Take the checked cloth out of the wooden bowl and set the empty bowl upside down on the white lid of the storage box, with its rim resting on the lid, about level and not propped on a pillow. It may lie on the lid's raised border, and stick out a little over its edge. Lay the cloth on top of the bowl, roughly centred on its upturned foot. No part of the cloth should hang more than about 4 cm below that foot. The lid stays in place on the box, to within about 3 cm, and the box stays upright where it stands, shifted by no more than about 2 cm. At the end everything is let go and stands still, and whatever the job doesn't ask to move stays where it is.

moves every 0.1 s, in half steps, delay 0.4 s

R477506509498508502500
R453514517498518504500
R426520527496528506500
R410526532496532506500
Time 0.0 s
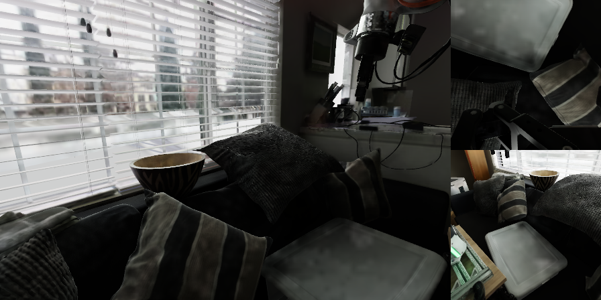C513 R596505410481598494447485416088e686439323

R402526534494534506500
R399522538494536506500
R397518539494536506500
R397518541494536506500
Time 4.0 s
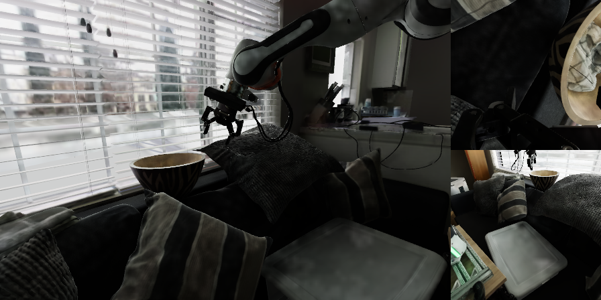C513 R489538449463592515415460533088e610457374

R472504522500510496500
R477504519500510496500
R479504517500508496500
R481504517500508496500
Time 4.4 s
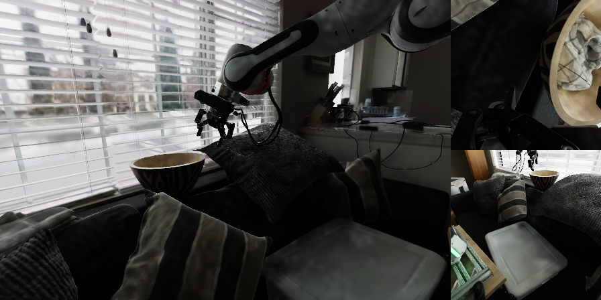C513 R482540451463591517418459539088e604463375

R481504517500508496500
R487502515500506496500
R491502511500504496500
R497500510500504494500
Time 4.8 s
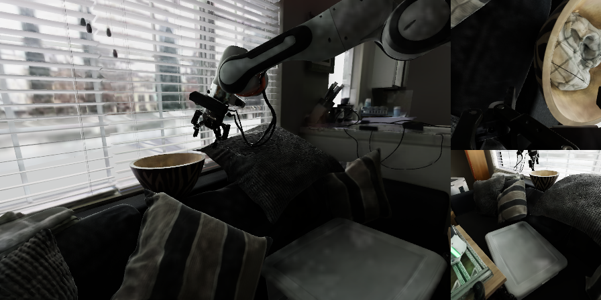C513 R478541453463591517419459543088e602468377

R499498508500504494500
R502498506500504494500
R502498506
R502498504
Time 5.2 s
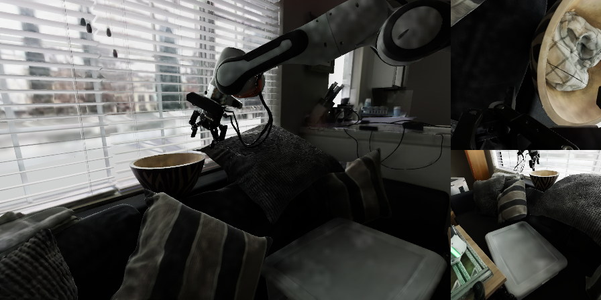C513 R476541454463591518420459544088e600470377

hold
hold
hold
hold
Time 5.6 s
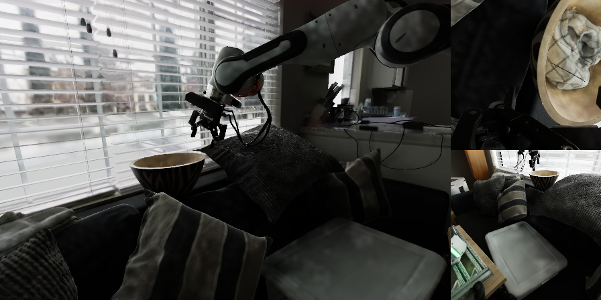C513 R476541454464592518420460545088e599472378

hold
hold
R496526500498498498487
R490554499496498496487
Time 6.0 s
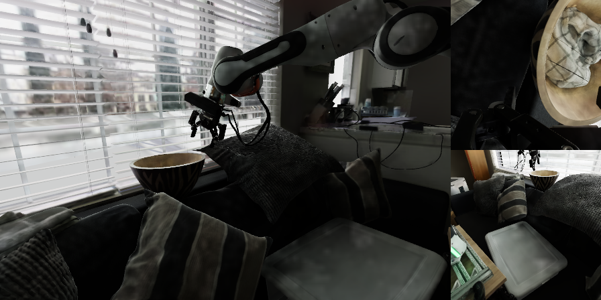C513 R476541455465592519420461546088e599472378

R480578505496498496490
R469592510
R463596514
R467568512
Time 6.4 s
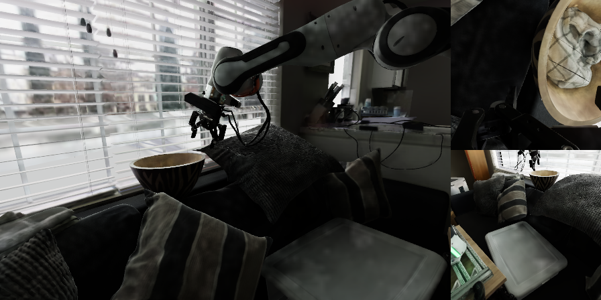C513 R476542455466592518420462546081e598474378

R467554514
R469542514
R473532514
R477528513
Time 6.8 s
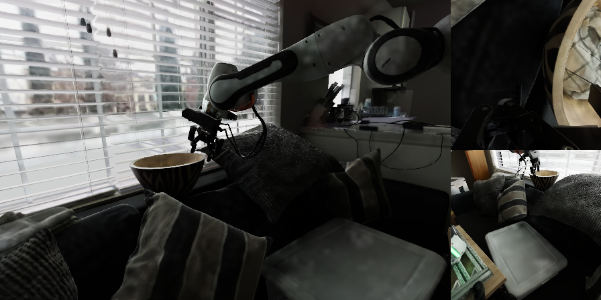C513 R474556455469594517418465546075e594482380

R485516511498500504460
R489506509498500504460
R493500508498500502460
R498496506498500502460
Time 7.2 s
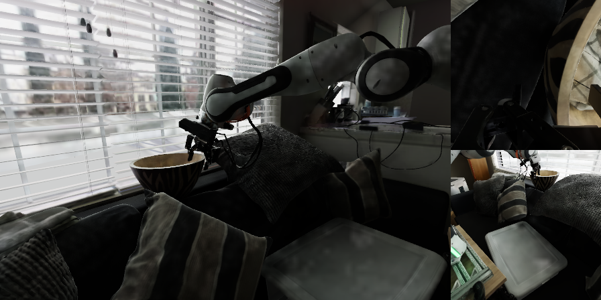C513 R471563456469593517418464545075e592490381

R498496506498500502460
R500498506498500504460
R500500504498500502466
R498502502496500502475
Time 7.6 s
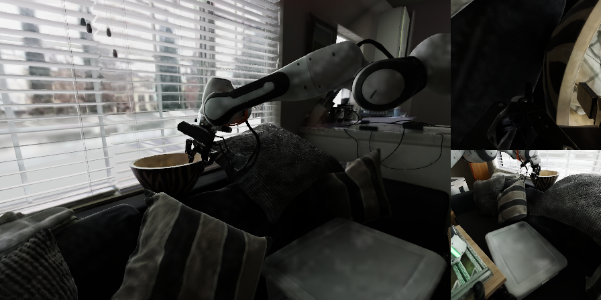C513 R469565457469593517418464545049e591495382

R496500500498500504482
R492496499498500504482
R492496499500500504482
R492496499
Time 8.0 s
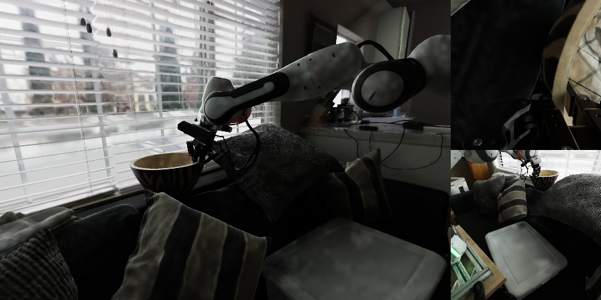C513 R470565457469594517418465546018e591495382

R492496499
R492496499
R492496499
R494480498
R498462496
R505426492
R511392489
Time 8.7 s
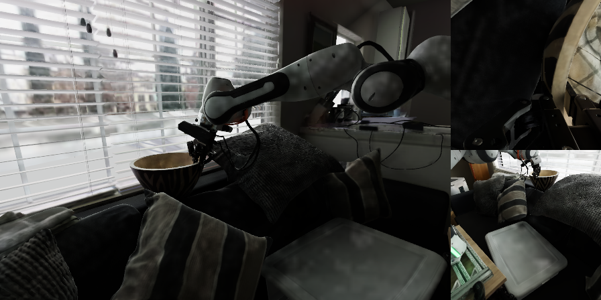C513 R470565457469594516418465546018e591496383

R517358485
R527334482
R529362482
R529400484
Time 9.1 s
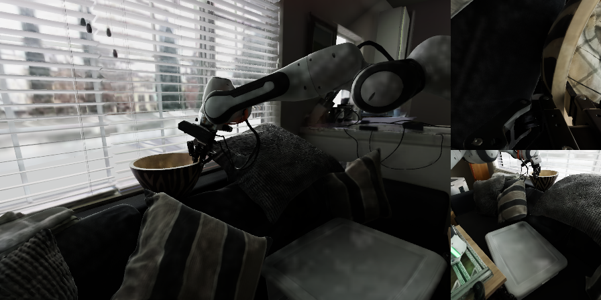C513 R470564457469594516419465546019e591495383

R527440486
R525466488
R521472487
R519466489
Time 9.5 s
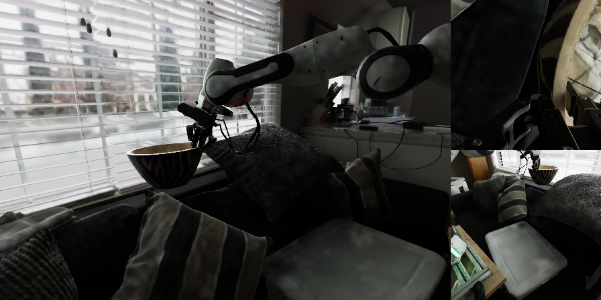C513 R470548457466593516419463546020e593488382

R517460491
R514462495
R514472499
R512488503
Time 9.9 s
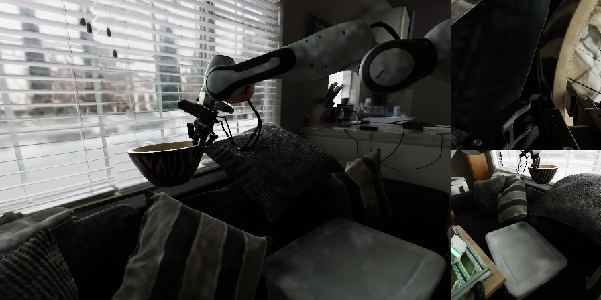C513 R471547456467593516419464546020e594485381

R508502503
R502510502
R498510502
R494504502
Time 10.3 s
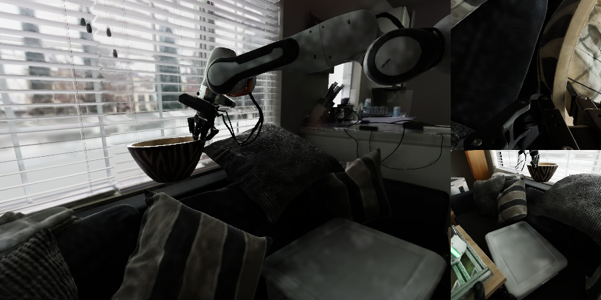C513 R473541455467593516419464546020e595481380

R492500503
R492498503
R492498505
R494498506
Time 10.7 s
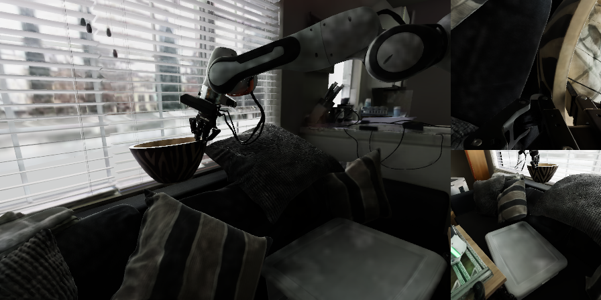C513 R474543455469594516419465546020e595479379

R494498506
R494498506
R494498506
R494500506
R496502504
R498504504
R498504502
hold
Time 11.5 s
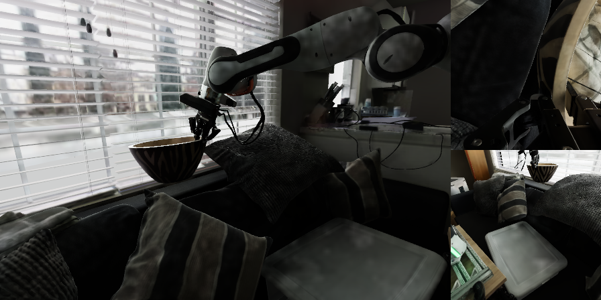C513 R473542455468593516419464546020e595479379

hold
hold
hold
hold
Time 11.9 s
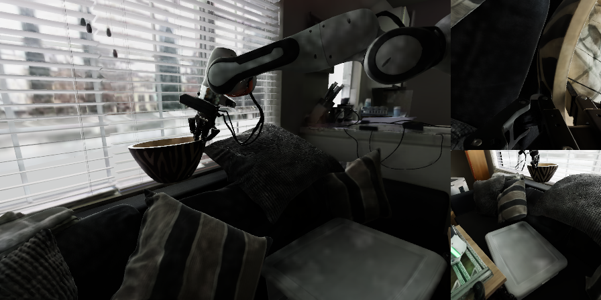C513 R473542455468593517419464546020e595480380

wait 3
R528498498498492500490
R554496496498484500490
R583492489498474500490
R602488479498470502490
R612484465496468504490
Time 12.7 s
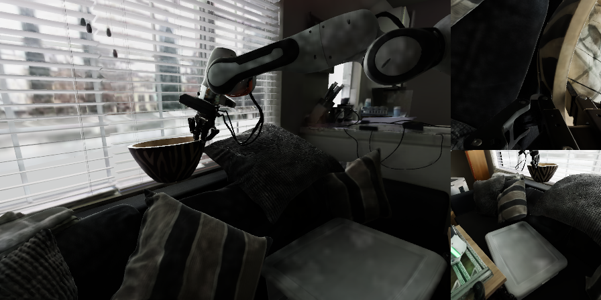C513 R473542455468593517419464545020e595480380

R591484456494476504490
R594486448494474504490
R598488444496472504490
R606490447496468504490
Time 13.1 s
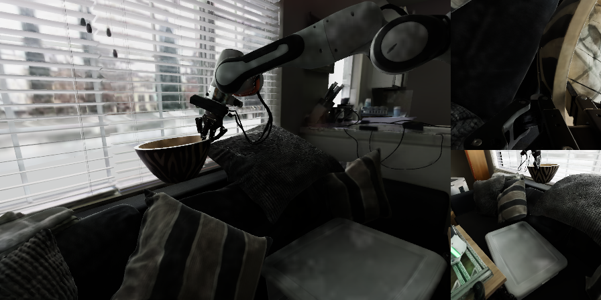C513 R481542459467593515414464535020e600473380

R587492450496476504490
R591492452496476504490
R593492450496474506490
R604490449496470506490
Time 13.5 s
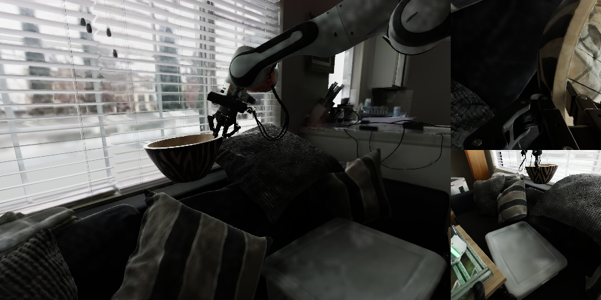C513 R493540459466594510410465524020e608462379

R585492451496478506490
R589492452498478506490
R592494448498476506490
R600496444496470506490
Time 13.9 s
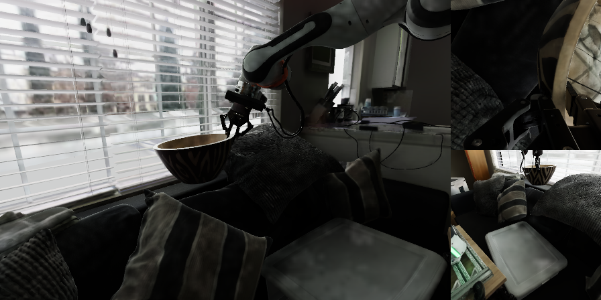C513 R505540457466594505407465512020e616455378

R582496447496478506490
R588498446496478504490
R592500442496476504490
R602502439494472504490
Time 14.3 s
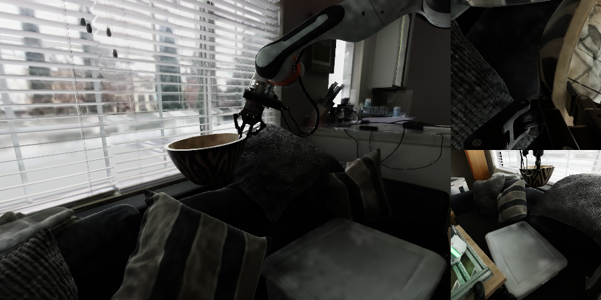C513 R516539456465594501406465500020e623449376

R584502439494478504490
R588504438492476503490
R590506434492474503490
R601508430492470503490
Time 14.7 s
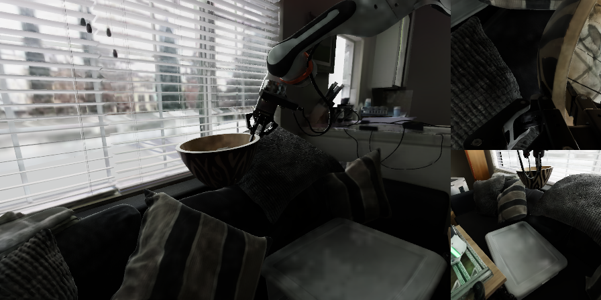C513 R528540456465594498407465488020e629445374

R583504433492478503490
R587506431492478503490
R589510430492476503490
R599514426490474501490
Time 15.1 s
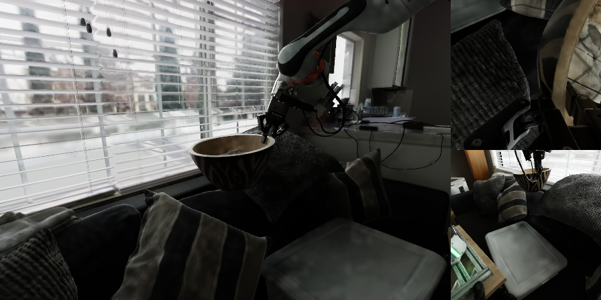C513 R539541454465594494410465476020e634442372

R583510431490480501490
R585514431490480503490
R587516429490478503490
R597520424490474503490
